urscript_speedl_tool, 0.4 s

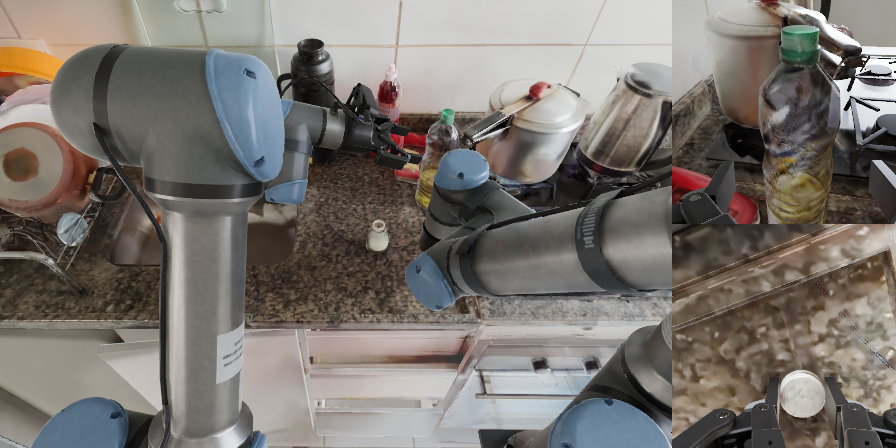R 187 745 482, 0 100 0, -35 0 -94, 32. L 162 577 707, 93 34 15, 16 0 -99, 87. Camera 758, -1 76 65, 100 1 0

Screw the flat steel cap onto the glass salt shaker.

speedl(in_tool([-0.001, 0.000, -0.001, 0.01, -0.01, 0.00]), a=5) # right
rq_move(254) # right
speedl(in_tool([0.000, 0.000, 0.000, 0.00, 0.00, 0.00]), a=5) # left
rq_move(0) # left
